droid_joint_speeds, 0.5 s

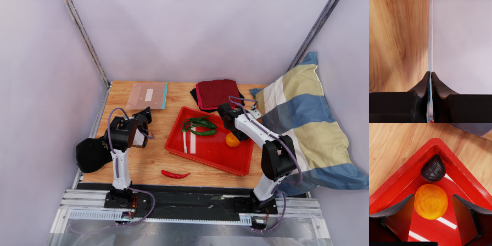R joints 25 100 76 -59 44 82, 342 -252 114, 36 -61 -71, -86 -51 0, 65. L joints -7 123 43 69 -20 -94, 504 264 64, 96 22 -19, 18 4 98, 2. Camera -166 32 995, 53 1 -85, 3 -100 1

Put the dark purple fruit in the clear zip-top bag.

[0.00, 0.00, 0.00, 0.00, 0.00, 0.00, 0.26, 0.50, 0.09, 0.27, -0.22, 1.19, 0.22, 1.00]
